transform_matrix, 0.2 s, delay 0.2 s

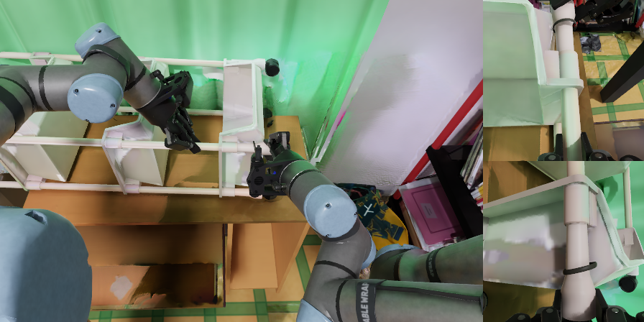R 447 -149 217, 85 17 -50, 52 -5 86, 33. L 466 25 218, -12 -52 -84, -99 10 9, 19. Camera -56 -12 847, 60 -9 -80, -9 -100 4
right matrix: -0.118 0.515 0.849 0.447 0.985 -0.048 0.165 -0.149 0.126 0.856 -0.502 0.217; gripper: 0.033
left matrix: -0.039 -0.991 -0.125 0.466 -0.847 0.099 -0.523 0.025 0.531 0.085 -0.843 0.218; gripper: 0.019

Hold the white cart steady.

right matrix: -0.125 0.517 0.847 0.447 0.983 -0.048 0.174 -0.141 0.131 0.855 -0.502 0.218; gripper: 0.000
left gripper: 0.000
